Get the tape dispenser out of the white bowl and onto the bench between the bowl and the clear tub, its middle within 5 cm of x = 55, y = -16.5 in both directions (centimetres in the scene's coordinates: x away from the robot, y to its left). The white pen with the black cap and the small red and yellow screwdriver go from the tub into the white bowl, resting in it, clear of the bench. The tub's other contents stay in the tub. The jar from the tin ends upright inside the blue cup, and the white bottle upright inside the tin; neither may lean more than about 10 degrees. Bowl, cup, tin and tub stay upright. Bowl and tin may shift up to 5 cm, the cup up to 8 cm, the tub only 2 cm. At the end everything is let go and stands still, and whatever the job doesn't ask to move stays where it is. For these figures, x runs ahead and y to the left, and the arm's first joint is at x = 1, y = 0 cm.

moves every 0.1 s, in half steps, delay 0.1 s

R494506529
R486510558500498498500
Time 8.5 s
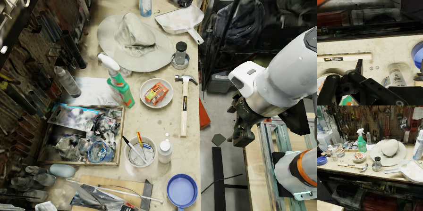C564 R547644301488599501486500401088e671563274

R485510562
R480512584
R476510595503496497500
R471508606503496495500
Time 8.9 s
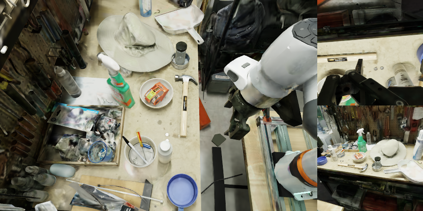C564 R546647308489599500486498401088e667561276

R475504587503496495500
R473506590503496495500
R471508596503496495500
R471510608505496495500
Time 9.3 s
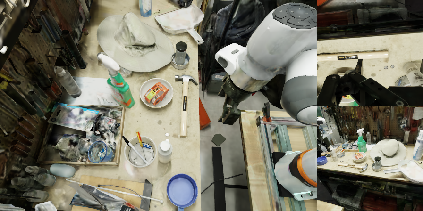C564 R543649319490600499487498401088e659556278

R477506589505496497500
R476508591505496495500
R476508595505496495500
R473508607505496495500
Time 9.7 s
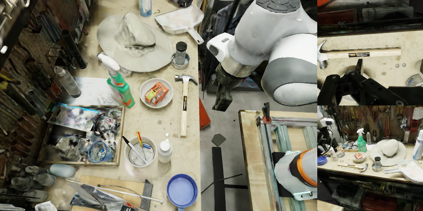C564 R540651330491600499487498401088e651553281

R476506591503496495500
R476508595503496495500
R473510597503496495500
R471510606503494497500
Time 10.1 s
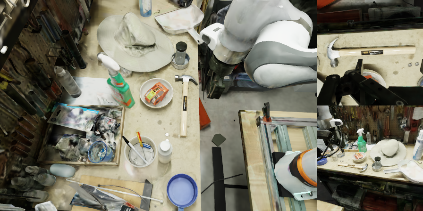C564 R538652341493600499488499401088e642551285

R474508584
R471508586
R467510587500496498500
R465510597
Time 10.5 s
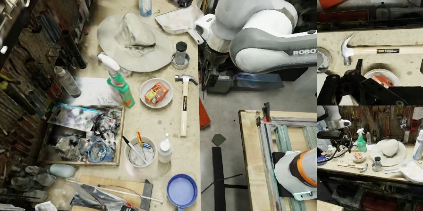C564 R536654353495600501490500401088e632550288

R469508579
R466508583498498498500
R465510587
R463510598498496498500
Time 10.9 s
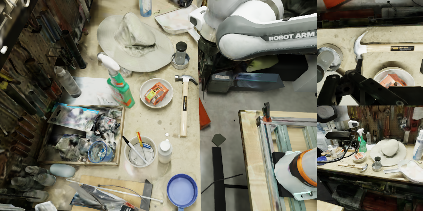C564 R534656364496600500490500400088e623550291

R470508582
R472508584
R471508588499496496500
R471508598499496496500
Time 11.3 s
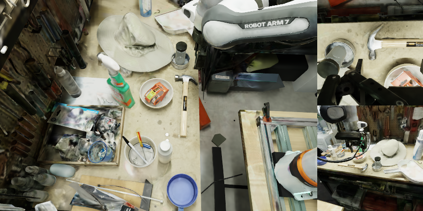C564 R530659376497600501491501400088e612552295

R477506579497496495500
R477508581497496493500
R474508584497496493500
R473508590497496495500
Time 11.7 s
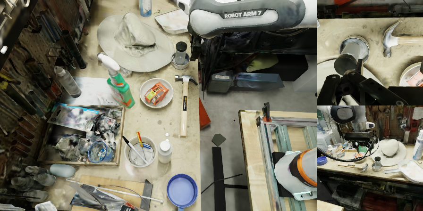C564 R527661387498600501492501400088e601556299

R477506577497496495500
R479506571
R479504561
R479500553
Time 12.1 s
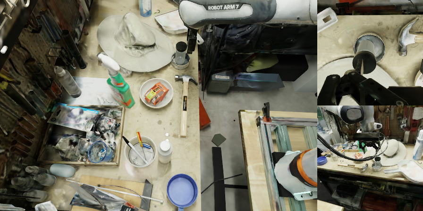C564 R525663397500600502493502400088e593561303

R480498545
R483498539
R485496532
R484496527
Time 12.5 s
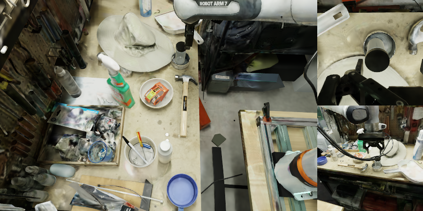C564 R524664404501600502493502400088e588564307

R485496523
R485496523
R485496521
R488496516
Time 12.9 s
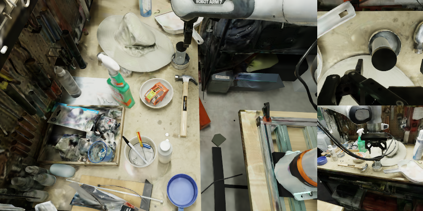C564 R523664407501600502493502400088e586566308

R489494512495498503500
R491494506495498503500
R491492504495498503500
R491492502495498503500
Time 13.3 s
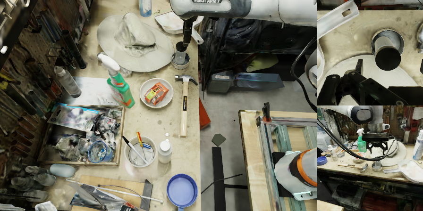C564 R523665408501600502493502400088e585567310

R491492502
R493492503
R495496503
hold
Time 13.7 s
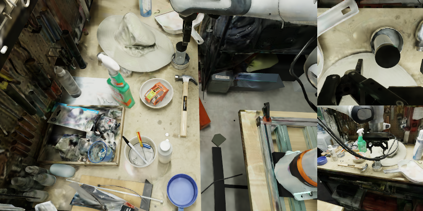C564 R522663409500600500494500400088e585568310

hold
hold
hold
hold
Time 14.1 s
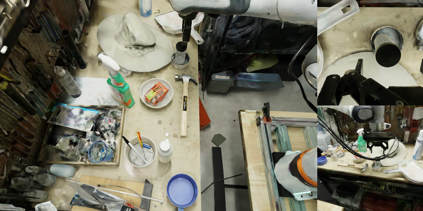C564 R521664409500600500494500400088e584568311

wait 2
R493522496
R485548493
R485574495
R486592497
R493592505
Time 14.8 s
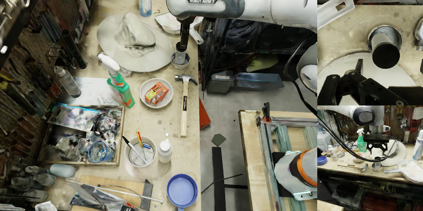C564 R520669407501600498495498400088e583570312

R499584506
R503564505
R503548505
R502526502
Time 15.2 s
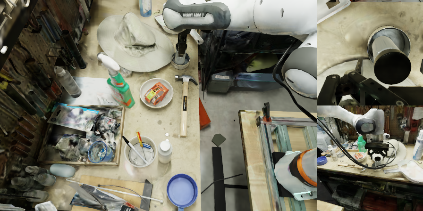C564 R519681407502600498494498400088e579574314

R500514502
R500506500503500503460
R500504500503500503460
R500502500503500503460
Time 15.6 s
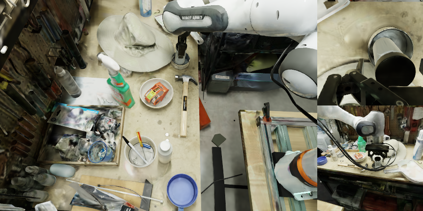C564 R519683408502600498494498400075e578575314

R502502500503500503460
R502504500503500503460
R502502498502500502460
R503502497502500502460
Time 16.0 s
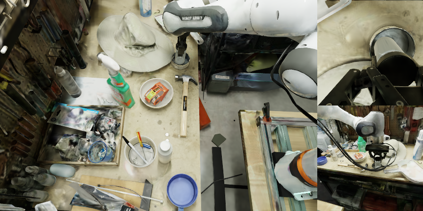C564 R519684408501600499494499400049e578575314

R503502497502500502460
R503502497500500500460
R503502497
R503502497
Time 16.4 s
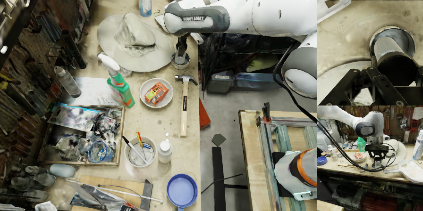C564 R519684408500600500494500400049e579574314

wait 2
R503478497
R503456497
R502418498
R503384497
R504394499
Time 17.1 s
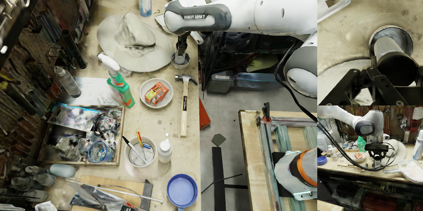C564 R518679407499600499494499400049e581572313

R505418503
R509450506501502494490
R510474508502502492490
R510484510502502490490
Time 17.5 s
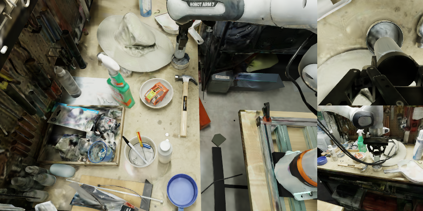C564 R518671406496600499495499400049e584569311

R510484510502502490490
R506484511502502492490
R500486510
R496492507
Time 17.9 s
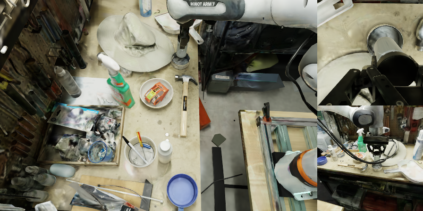C564 R520669407499600499495499400049e584569312

R495498505
R495504503
R498506502
R500504502
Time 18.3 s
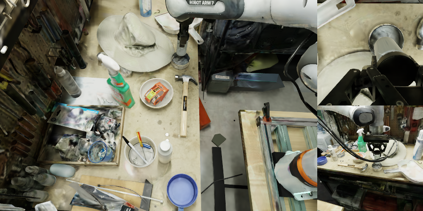C564 R519668408500600500494500400049e583570312

R500502500
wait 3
R503496468
R505496438
R507496428
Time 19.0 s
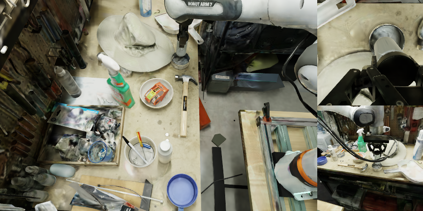C564 R519669407501600500494500400049e583570311

R509494408
R513492399
R517492391503500507490
R518494414503500507490
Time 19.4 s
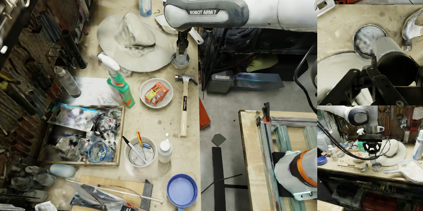C564 R518669397503600499494499400049e586566306

R519494410503500507490
R520494406501500506490
R518496395501500506490
R514496413500500508490
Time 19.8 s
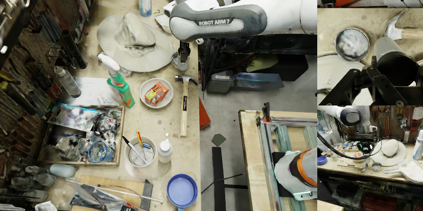C564 R520668385504600499494499400049e592560301

R513496409502500509490
R514496405502500509490
R515496393503498507490
R511496410502498509490
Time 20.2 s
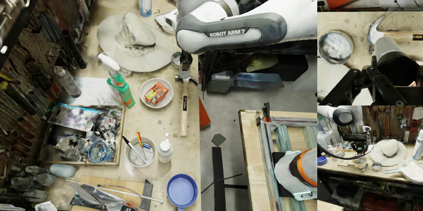C564 R521667374504600499493499400049e598556297

R510494406502498509490
R512494404502498509490
R513496392500498508490
R511496412500498508490
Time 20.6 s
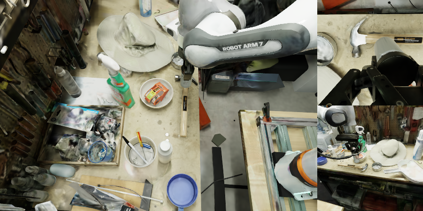C564 R522667362504600499493500400049e605554294

R511496410502498509490
R512494406502498509490
R512496394503498507490
R510496414502498509490
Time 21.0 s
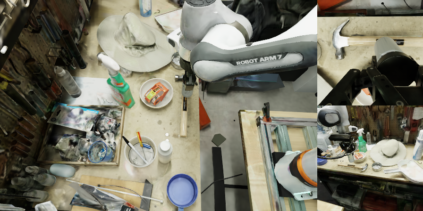C564 R522666351504600499493499400049e612552292

R509496410502498509490
R509496408502498509490
R510496398503498507490
R510496416502498509490
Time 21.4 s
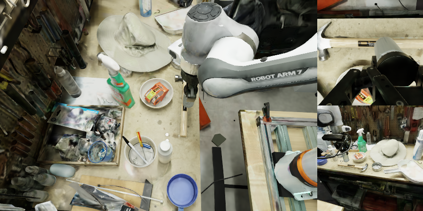C564 R523665339504600499493499400049e618550289

R508496414502498509490
R509496410502498509490
R509496400503498507490
R509496418503498507490
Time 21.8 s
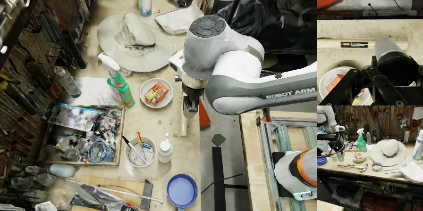C564 R523665327503600499493499400049e622550287

R508496416503498507490
R508496414501498506490
R509498402501498506490
R509498420501498506490
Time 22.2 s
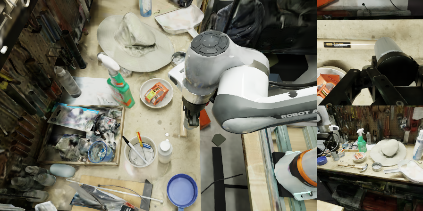C564 R522664316503600500493500400049e626550286

R508498416501498506490
R507498411501500506490
R505498401499500506490
R505498419499500506490
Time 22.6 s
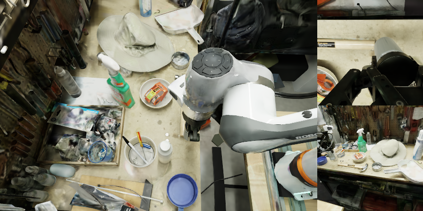C564 R522663305503600501494501400049e628550284

R502498415497500505490
R501498410497500505490
R497498397497500505490
R500500414495500505490
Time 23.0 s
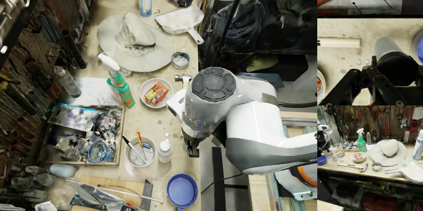C564 R520663292502600502494502400049e629549283

R496500411495500505490
R493500410495500505490
R486500401495500505490
R487500417495500503490
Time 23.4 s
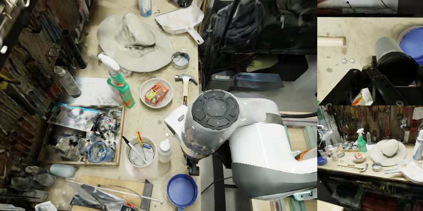C564 R519662281502600502495502400049e628549282

R481512416495500503490
R477526415495502503490
R473536406493502503490
R476558419493502503490
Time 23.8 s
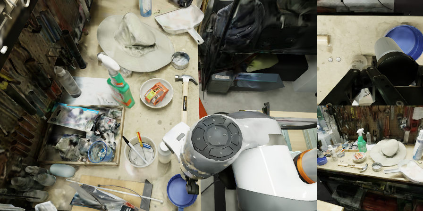C564 R518663272501600502495503400049e626549281

R480570439493500503490
R486574458
R492568472
R497554475
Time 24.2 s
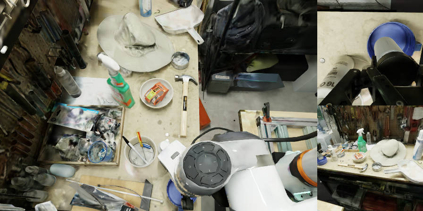C564 R515671264501600502495502400049e619550279

R501544478
R504536480
R506532481
R508530483
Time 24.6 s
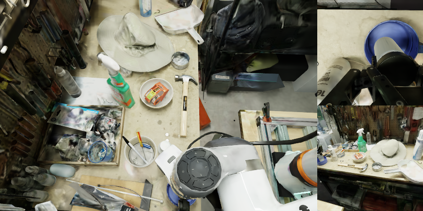C564 R514677263502600502495502400049e614550279

R508528483
R508528483
R507528485
R509522486
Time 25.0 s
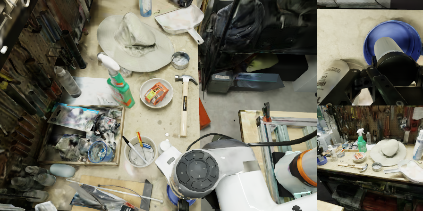C564 R514681263502600502495502400049e612551279

R509516486
R509510486
R509508486
R509506486
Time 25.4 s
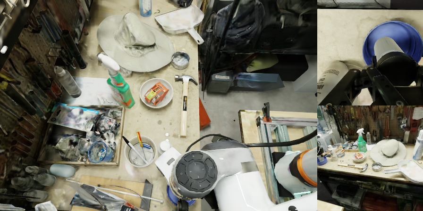C564 R514682263502600501495501400049e610551278

R509506488
R508502493
R506498499
R503496503
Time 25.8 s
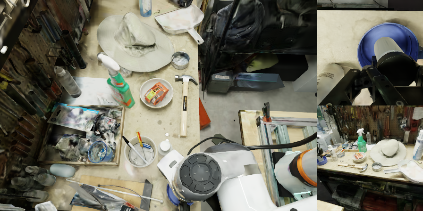C564 R514684261500600500494500400049e611551278

R503496503
R501496504
R500496502
hold
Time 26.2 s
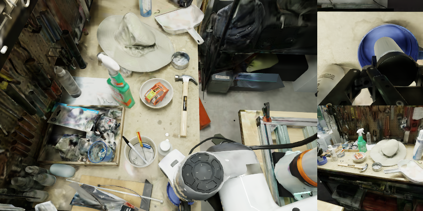C564 R515683261500600500494499400049e611551278

hold
hold
hold
R500502502500500498540
R500500502500500498540
